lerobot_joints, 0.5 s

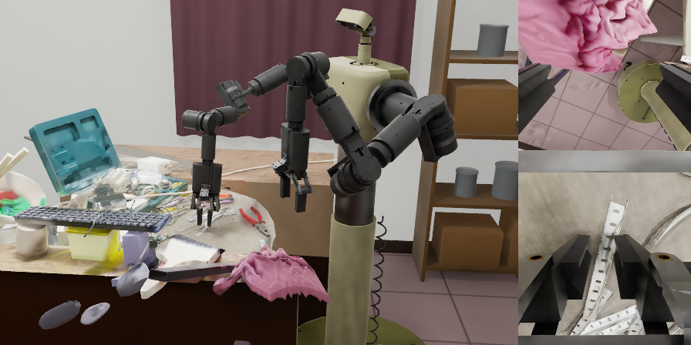R joints -23 94 33 -48 48 91 -24, 512 -112 37, 10 5 -99, 91 -41 7, 20. L joints -156 -69 122 -103 -69 139 -61, 419 410 293, 2 -1 -100, 1 -100 1, 78. Camera 949 1611 857, -32 -88 -34, -94 35 0
{"right_j1.pos": -23.4, "right_j2.pos": 93.9, "right_j3.pos": 33.3, "right_j4.pos": -47.6, "right_j5.pos": 47.6, "right_j6.pos": 90.9, "right_j7.pos": -24.4, "right_grip.pos": 26, "left_j1.pos": -155.8, "left_j2.pos": -69.0, "left_j3.pos": 121.7, "left_j4.pos": -103.0, "left_j5.pos": -69.5, "left_j6.pos": 139.4, "left_j7.pos": -60.5, "left_grip.pos": 100}

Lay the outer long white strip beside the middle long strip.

{"right_j1.pos": -23.0, "right_j2.pos": 93.9, "right_j3.pos": 34.4, "right_j4.pos": -45.5, "right_j5.pos": 47.8, "right_j6.pos": 93.0, "right_j7.pos": -21.3, "right_grip.pos": 29, "left_j1.pos": -155.8, "left_j2.pos": -69.0, "left_j3.pos": 121.7, "left_j4.pos": -103.0, "left_j5.pos": -69.5, "left_j6.pos": 139.4, "left_j7.pos": -60.5, "left_grip.pos": 100}
